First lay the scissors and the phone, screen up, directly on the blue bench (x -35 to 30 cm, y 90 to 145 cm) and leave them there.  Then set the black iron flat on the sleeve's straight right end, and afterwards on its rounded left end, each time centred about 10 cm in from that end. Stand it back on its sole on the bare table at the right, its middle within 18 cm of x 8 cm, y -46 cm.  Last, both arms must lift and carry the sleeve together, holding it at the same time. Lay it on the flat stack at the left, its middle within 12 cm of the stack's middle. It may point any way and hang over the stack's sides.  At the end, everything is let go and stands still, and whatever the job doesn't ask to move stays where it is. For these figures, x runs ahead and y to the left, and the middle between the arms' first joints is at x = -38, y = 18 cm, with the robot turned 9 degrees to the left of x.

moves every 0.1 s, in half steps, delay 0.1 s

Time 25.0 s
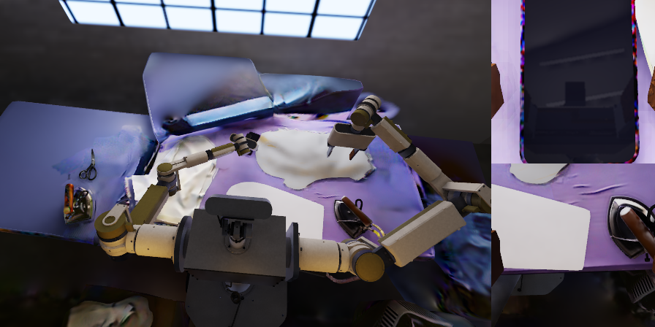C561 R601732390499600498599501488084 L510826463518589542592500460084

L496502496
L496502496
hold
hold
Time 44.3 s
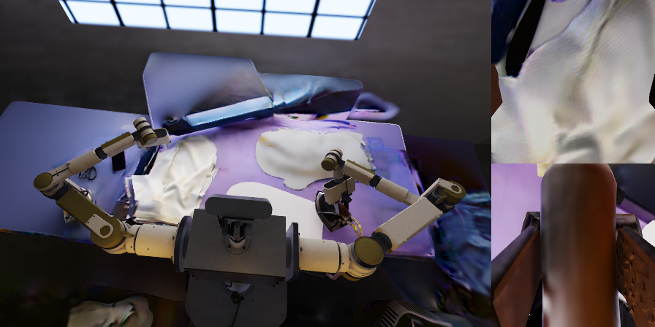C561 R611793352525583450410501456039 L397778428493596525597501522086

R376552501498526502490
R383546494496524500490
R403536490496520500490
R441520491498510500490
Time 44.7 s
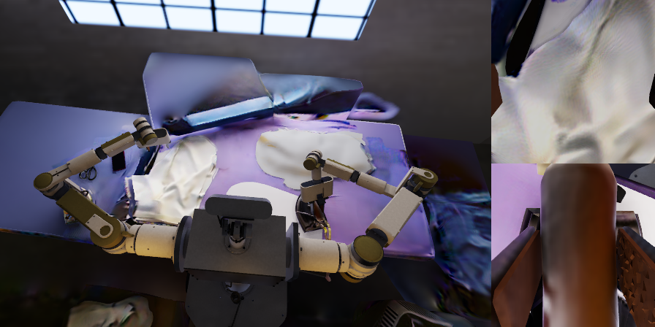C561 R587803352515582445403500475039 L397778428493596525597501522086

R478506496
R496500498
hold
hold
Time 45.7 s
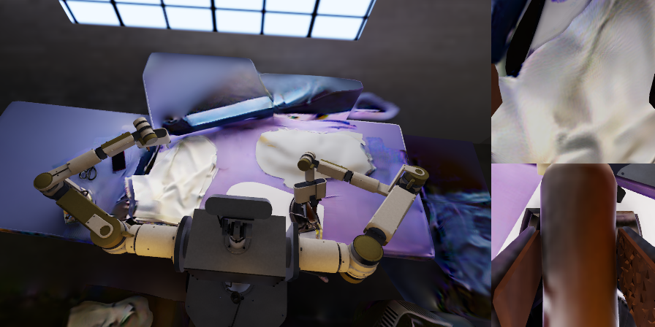C561 R584805351514582444403499475039 L397778428493596525597501522086

R500508500
R500506500
hold
R500504500
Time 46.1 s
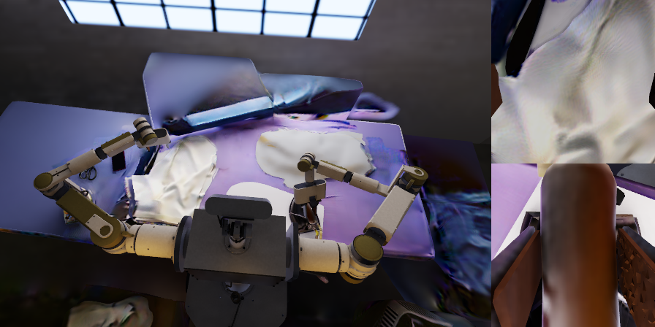C561 R584806350514581443403499475039 L397778428493596525597501522086

R500504500
R498504500
R498504500
R500504500
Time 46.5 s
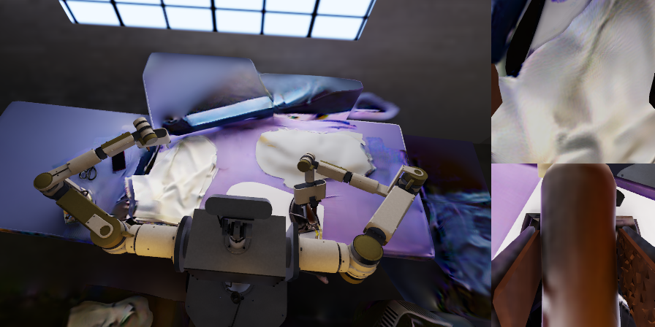C561 R584806350514581443403499475039 L397778428493596525597501522086

R500504502
R500504502
R500504500
R500504500
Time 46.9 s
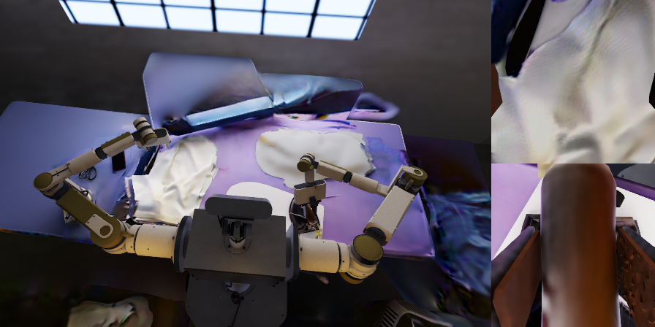C561 R584807350514581443403499475039 L397778428493596525597501522086

R500500500
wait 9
R496478502
R492454503
R469444513
R447440519
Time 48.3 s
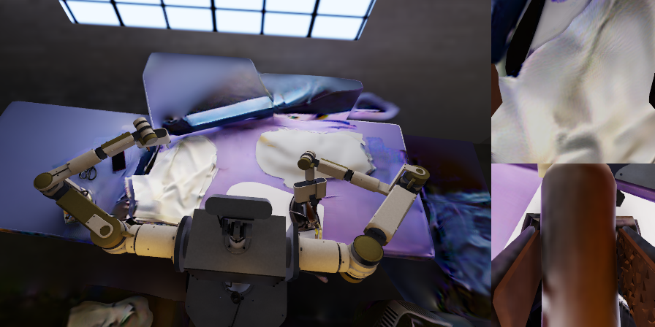C561 R581800352513581443403500477039 L397778428493596525597501522086

R436444522
R430450524
R434456522
R439458519
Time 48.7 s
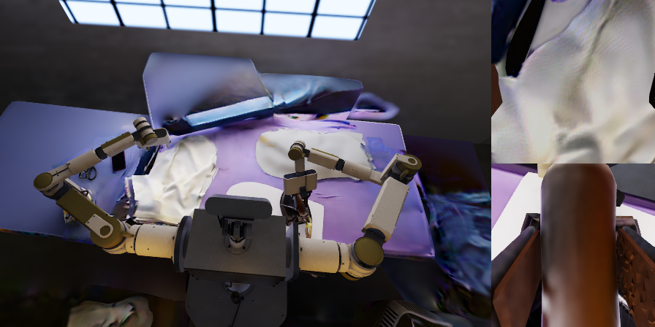C561 R566789356513582444403500477039 L397778428493596525597501522086

R467476511
R492494503
hold
hold
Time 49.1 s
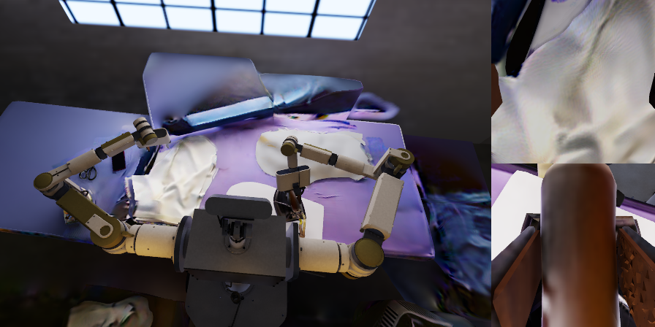C561 R562786357514582444403500476039 L397778428493596525597501522086

R492502505
R474510520
R449518537500502500490
R420526545500504502490
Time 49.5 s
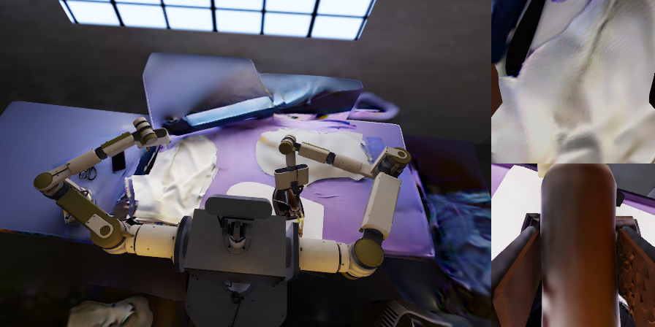C561 R557788362513582444403500477039 L397778428493596525597501522086

R402534549
R388538546500504500490
R377538539500506500490
R376538529
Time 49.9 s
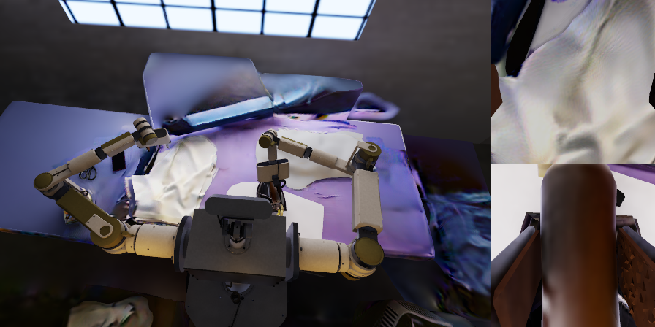C561 R534796373510582444402500482039 L397778428493596525597501522086

R381536516500504500490
R390530503
R409524498500504498490
R431518494
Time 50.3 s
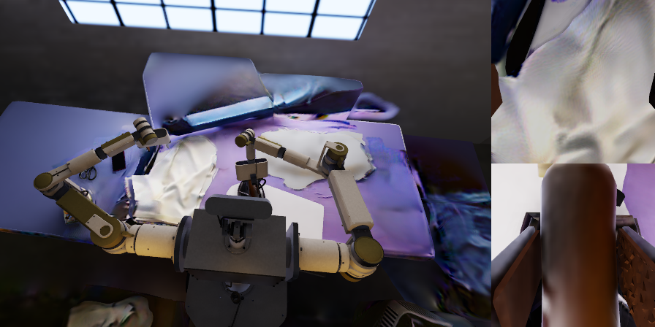C561 R511802376509582443401500484039 L397778428493596525597501522086

R459510495
R484504497
R496500498
hold
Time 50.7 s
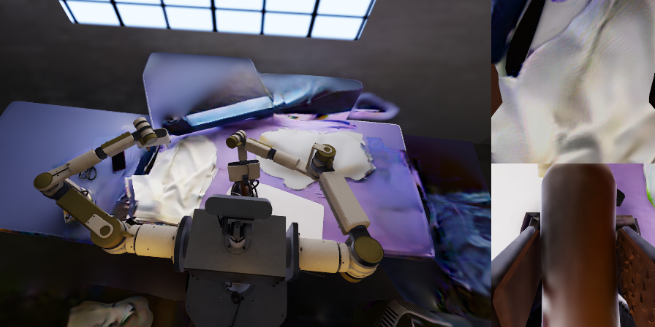C561 R506804376509582443401500485039 L397778428493596525597501522086

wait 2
R500504500
R500506500498502500490
R500508498
R500508498
R500504500
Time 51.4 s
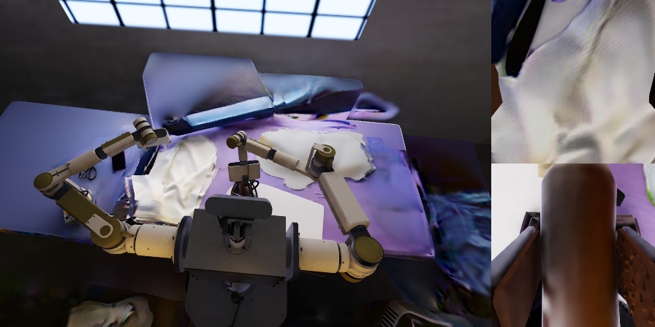C561 R506805375508581442401500486039 L397778428493596525597501522086

R498504500
R498506500
R500506500
R500504500
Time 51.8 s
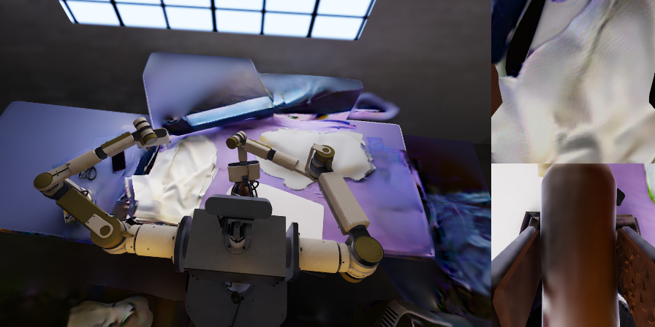C561 R506806375508581442401500486039 L397778428493596525597501522086

R500504500
R500504500
R500504500
R500506500
R500506500
R500504500
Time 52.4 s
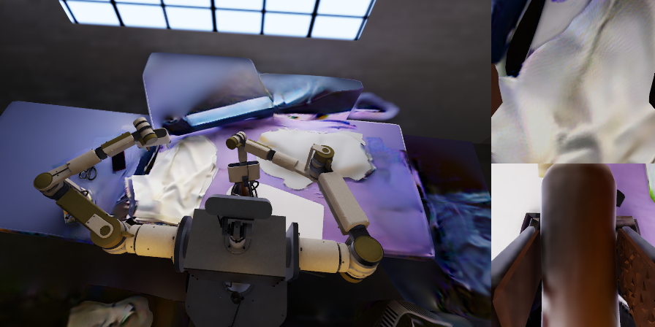C561 R506806375509581442401500485039 L397778428493596525597501522086

R500504498
R500506498
R500500500
R500500500
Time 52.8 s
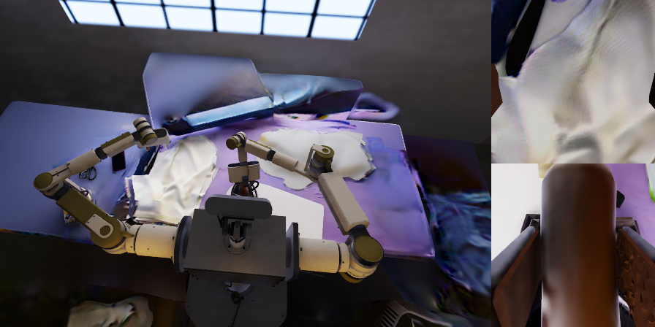C561 R506807375509581442401500485039 L397778428493596525597501522086

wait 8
R504478500
R508454497
R531444491
R555440485
R567446484
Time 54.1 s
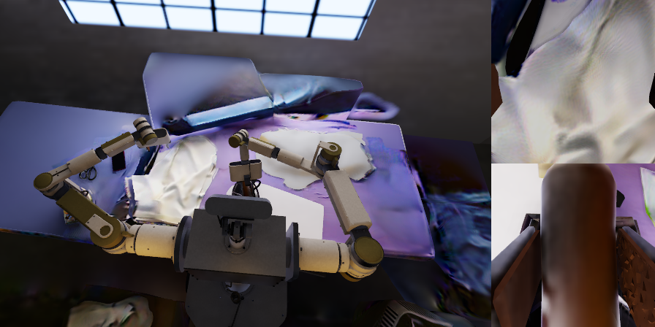C561 R511796372509581442401499484039 L397778428493596525597501522086

R573452484
R567456482
R561458485
R536478493
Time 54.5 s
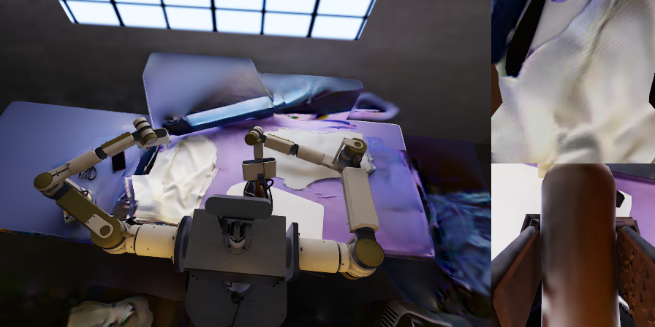C561 R526786368508581443401500486039 L397778428493596525597501522086

R510496501
hold
hold
R510500499
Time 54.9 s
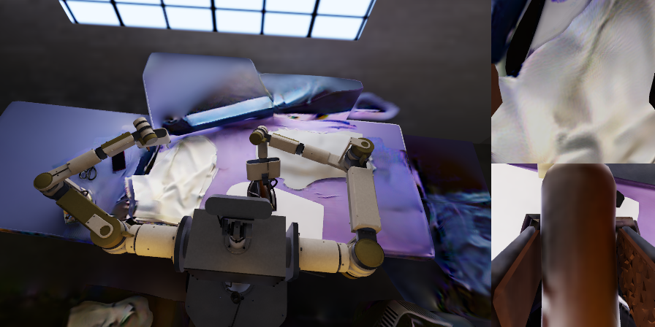C561 R527786368508581443401500486039 L397778428493596525597501522086

R536502501500502500490
R570504502500504500490
R602506499500508500490
R624508491500508500490
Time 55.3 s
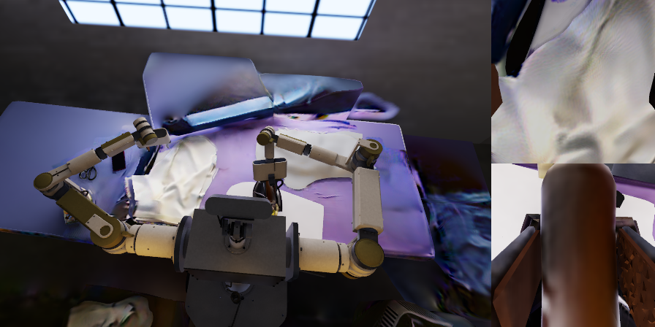C561 R540786368507582442401500488039 L397778428493596525597501522086

R637508480500508500490
R640506466500510500490
R636504452500510500490
R624502445500510500490
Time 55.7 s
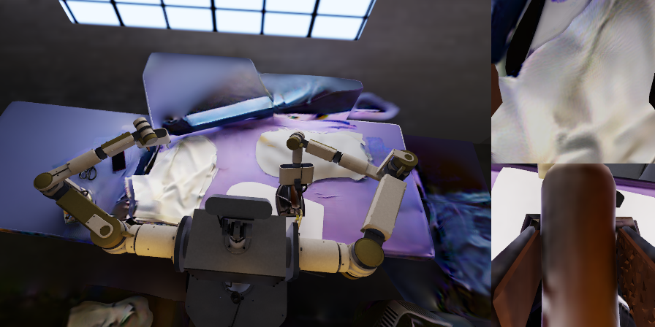C561 R570788360503582442400500494039 L397778428493596525597501522086

R607500441500510500490
R586500444500508500490
R560500455
R536500473
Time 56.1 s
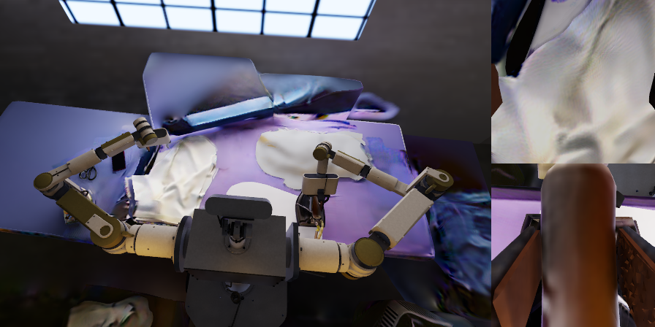C561 R589788349500582442400501500039 L397778428493596525597501522086

R513500489
hold
hold
hold
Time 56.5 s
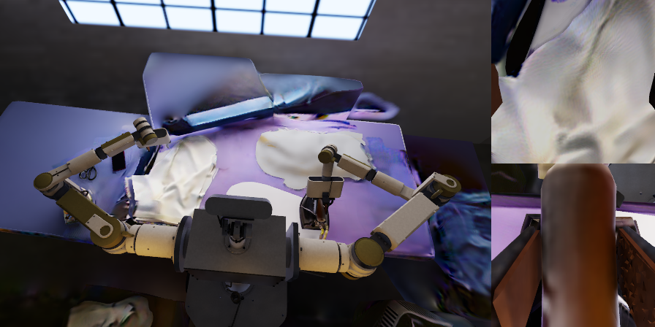C561 R590788348500582442400500500039 L397778428493596525597501522086

hold
R504502504
R517508511502500502490
R534516521504496504490
R551522530506494503490
R567528534506494503490
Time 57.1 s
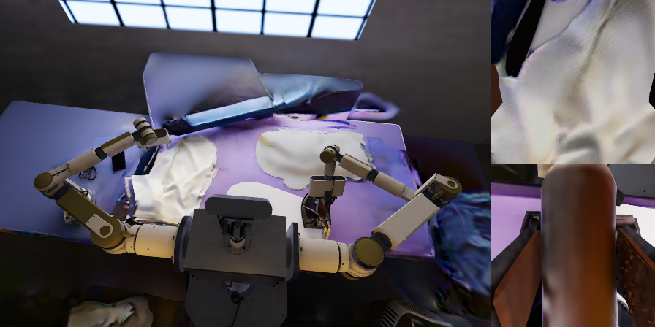C561 R597791352501583445400498495039 L397778428493596525597501522086

R585532533506492503490
R601532531506490501490
R615532526504488500490
R624532517504488498490
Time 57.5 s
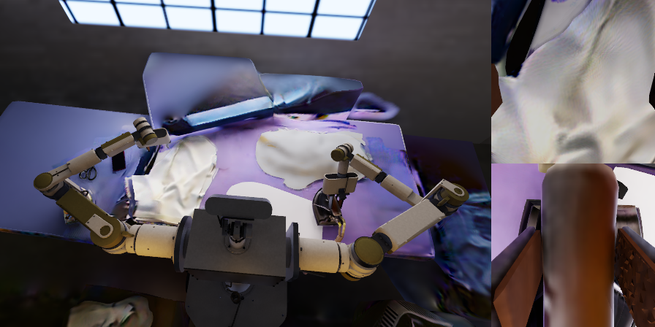C561 R618798359504586449401496486039 L397778428493596525597501522086

R631528507502488498490
R636522496500486496490
R635518488497488494490
R629514479496488494490
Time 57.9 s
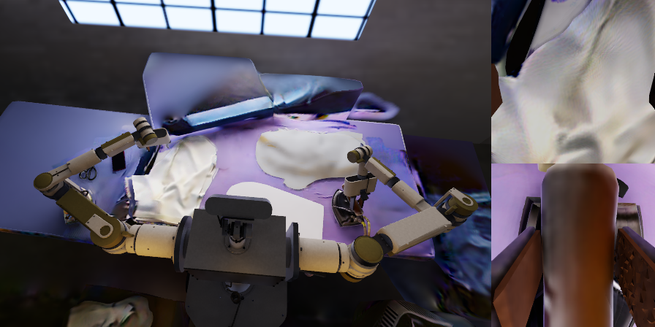C561 R647803359511586450403497474039 L397778428493596525597501522086

R618508474494488495490
R604502471494492495490
R584500473494494497490
R562498477494494497490
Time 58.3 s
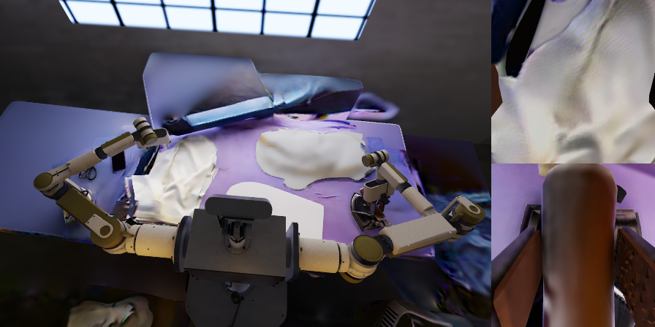C561 R669804354518583447406499466039 L397778428493596525597501522086

R537498487
R514500495
hold
hold
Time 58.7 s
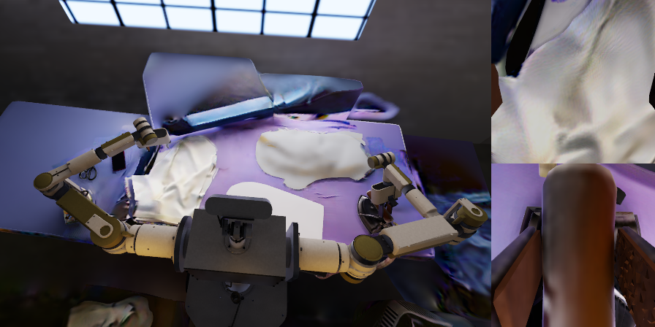C561 R674804352519582446406500466039 L397778428493596525597501522086

hold
hold
R500502500 L500500500500500500460
R502504500 L498500500500500500460
R502504500 L500500500500500500477
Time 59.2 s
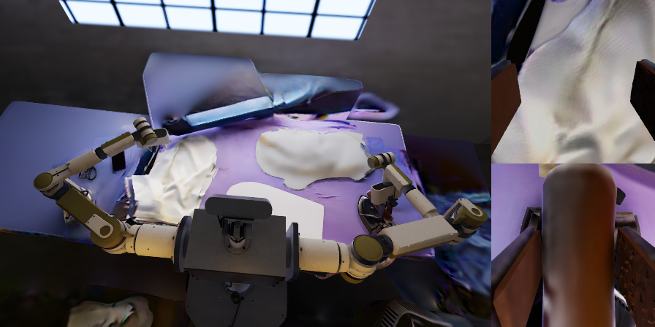C561 R674804352519582446406500465039 L397778428493596525597501522050

L500500500500500500491
R498504500
R498506500
R500506500
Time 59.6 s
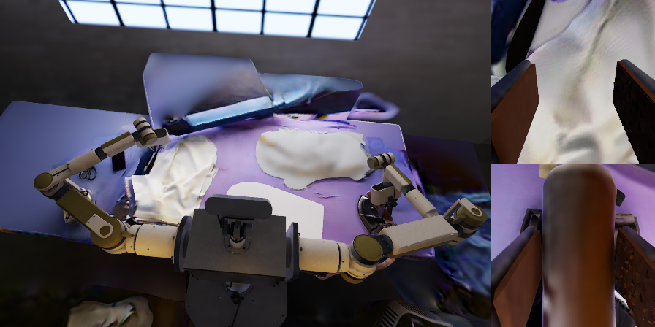C561 R674805351519582446406499465039 L397778428493596525597501522042

R500504500
R500504502
R500506502
R498506500
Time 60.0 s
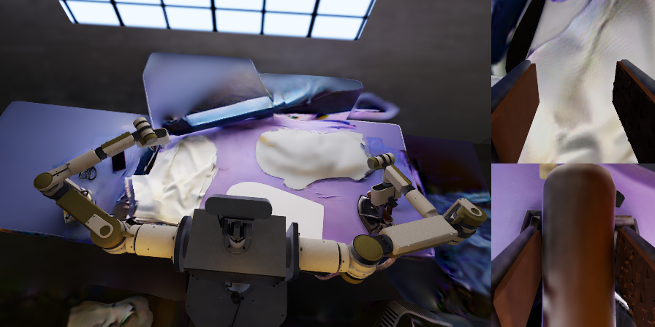C561 R675806351519582446406499465039 L397778428493596525597501522042

R500506500
R500506500
R498506500
R498504502
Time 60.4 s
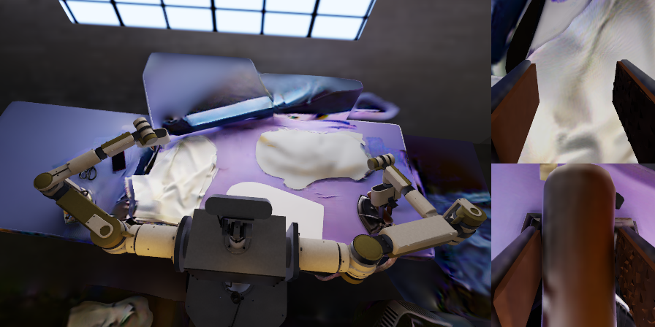C561 R675806351519582446406499465039 L397778428493596525597501522042

R500504500
R500506500
R500504502
R498504502
R498506500
R500500500500500500490
R500500500
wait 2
R500502500500500500540
R500502500500500500540
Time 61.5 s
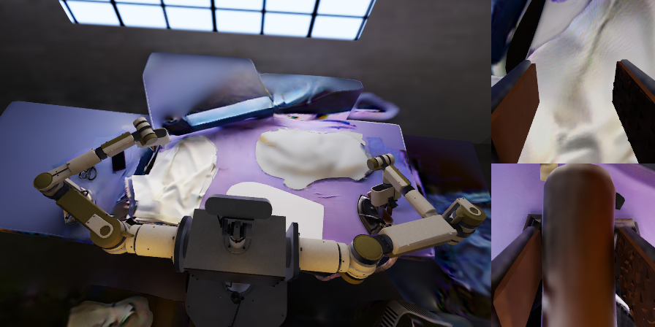C561 R675807351520581445406499465050 L397778428493596525597501522042

R498478500500500500534
R498454500500500500508
R490430505502502500500
R478412506
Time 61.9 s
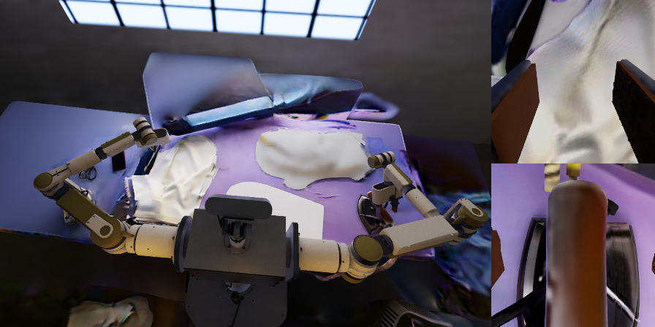C561 R674798351520581445406499465083 L397778428493596525597501522042

R449422508506512499500
R423436513510522501500
R415440513508522501500
R413442512508520501500
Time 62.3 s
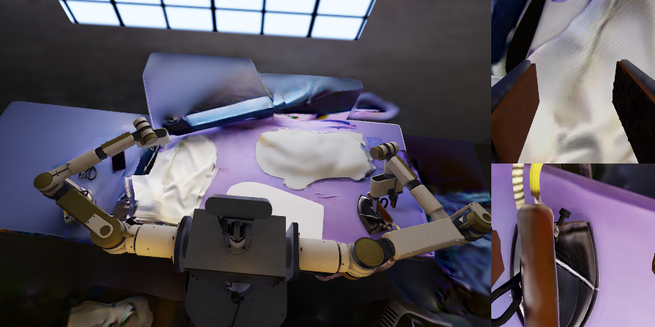C561 R660782352512584447402501479083 L397778428493596525597501522042

R413444512508520501500
R413442512508520501500
R413442512508520501500
R413442512508520499500
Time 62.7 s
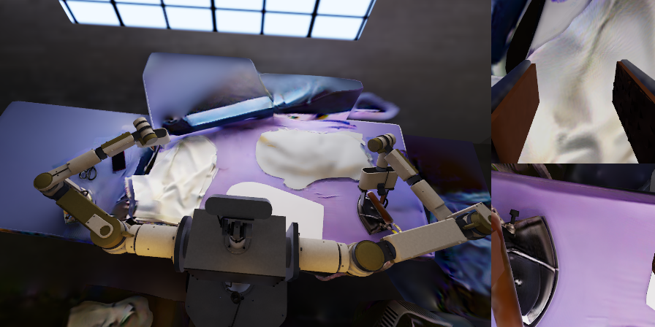C561 R640770354503587450400501496083 L397778428493596525597501522042

R425450510508516499500
R437458509506512501500
R466476507504506502500
R492494503
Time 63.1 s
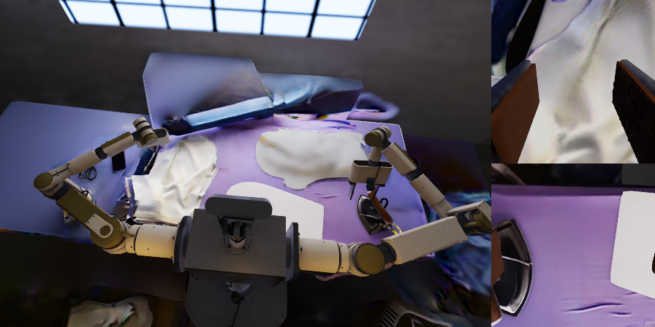C561 R627761356498588453400500505083 L397778428493596525597501522042

hold
hold
hold
R497518506500502498500
R483562517500506498500
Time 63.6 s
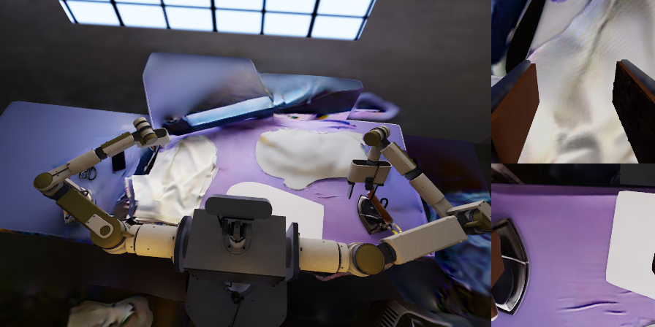C561 R626763357498589454400500505083 L397778428493596525597501522042

R466616525500510498500
R454660522502512498500
R447688509502512500500
R441692491500510500500
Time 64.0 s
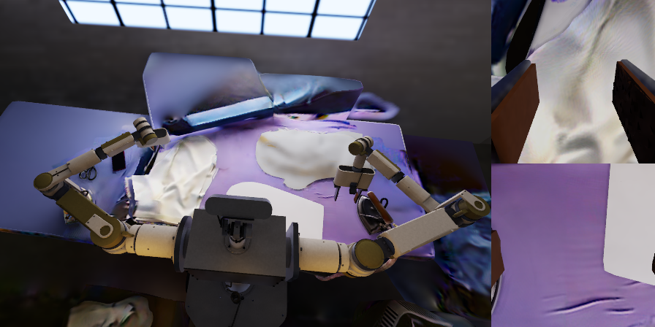C561 R617795363495590458401501515083 L397778428493596525597501522042

R442674477500508502500
R449638470500504504500
R468584473
R487532487
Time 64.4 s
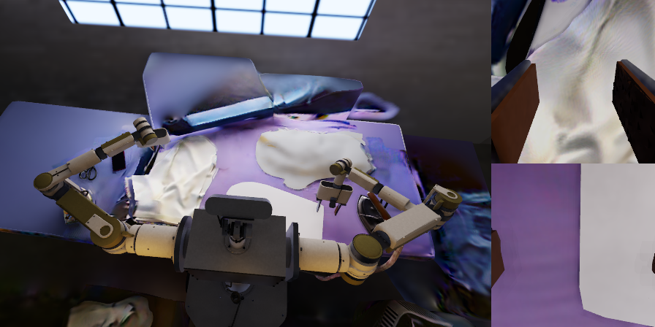C561 R607824358492591458402500519083 L397778428493596525597501522042

R498506496
hold
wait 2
L510506499
L542520494496502500500
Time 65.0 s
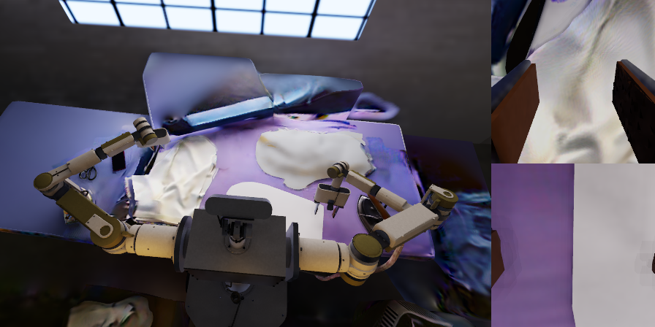C561 R607825358492590458402500519083 L397778428493596525597501523042

L583540487492504501500
L622558475490506499500
L653570457486508499500
L671576439484510499500
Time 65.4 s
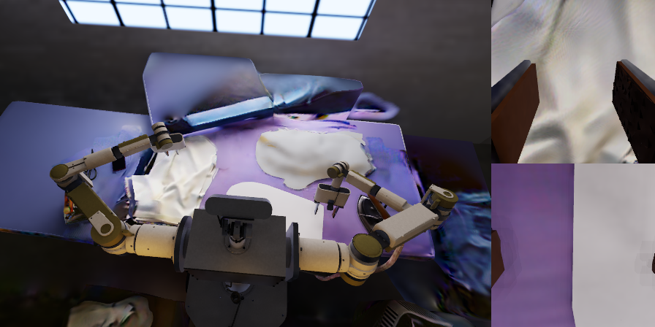C561 R607825358492590458402500519083 L422790422494598518598502519042

L684578418484512497500
L684574398484510495500
L675564387486510495500
L659552384486510495500
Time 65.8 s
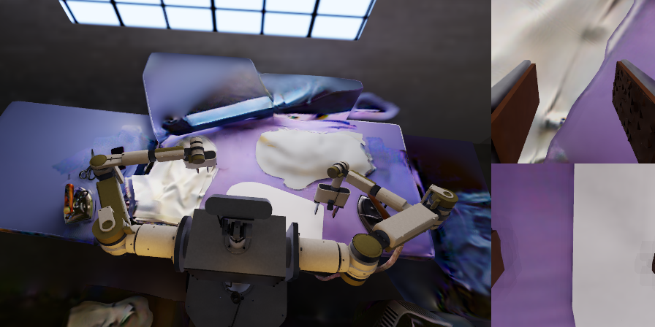C561 R607825358492590458402500519083 L460805402497600507599502513042

L633536390488508495500
L597524413492506497500
L556512447494504499500
L522504478
